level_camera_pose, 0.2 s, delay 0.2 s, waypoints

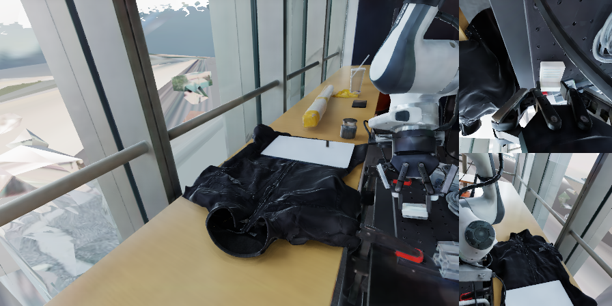R 364 356 385, -15 84 -53, 82 -19 -54, 42. Camera 407, -4 44 90, 99 10 0
R591589346485584447582481446042

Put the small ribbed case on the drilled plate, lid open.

R590582349486584448581480446063
